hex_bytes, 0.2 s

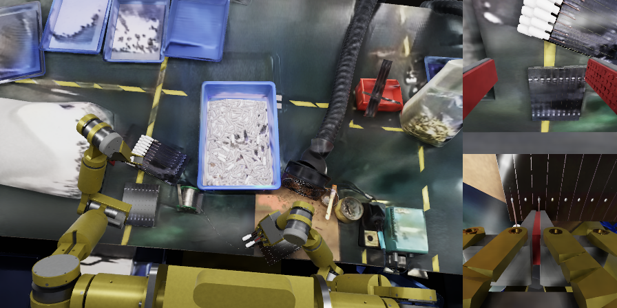R 120 1234 107, -27 95 -15, 47 0 -88, 0. L -365 1137 363, 0 100 1, 99 0 -10, 83. Camera 1268, 2 94 34, 100 -2 0

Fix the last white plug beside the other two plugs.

7F98037FF7FD7FE801FFF800800800800800800000
